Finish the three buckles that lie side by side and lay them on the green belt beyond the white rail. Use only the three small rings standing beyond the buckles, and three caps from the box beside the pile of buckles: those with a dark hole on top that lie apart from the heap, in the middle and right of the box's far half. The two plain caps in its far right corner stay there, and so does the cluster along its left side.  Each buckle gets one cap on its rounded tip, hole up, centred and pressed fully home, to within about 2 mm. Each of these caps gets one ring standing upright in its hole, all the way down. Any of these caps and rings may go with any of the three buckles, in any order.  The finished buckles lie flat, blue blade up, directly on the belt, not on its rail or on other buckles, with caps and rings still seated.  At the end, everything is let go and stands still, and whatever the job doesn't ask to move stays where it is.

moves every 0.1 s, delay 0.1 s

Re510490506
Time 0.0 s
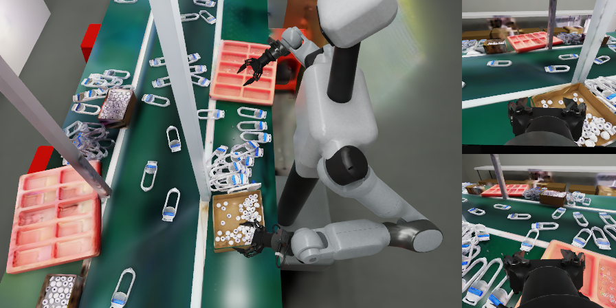C560 R514787519423558473467500594090e637765479 L506787325424559526531497595090e649742316

Re519480513
R502502500e522474516
R503503499e521473517
R503503499e520472517
R503503499e518470518
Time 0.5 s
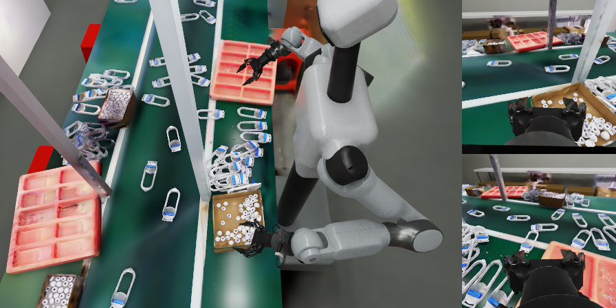C560 R514786520423557473468500595090e644756485 L506787325424559526531497595090e649742316

R501502500e518466520
R501502500e518463522
Re517461522
hold
hold
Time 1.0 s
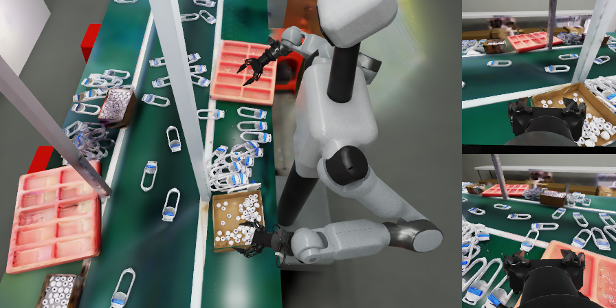C560 R515787520424559473466500594090e651745491 L506787325424559526531497595090e649742316

R498499500
hold
hold
hold
hold
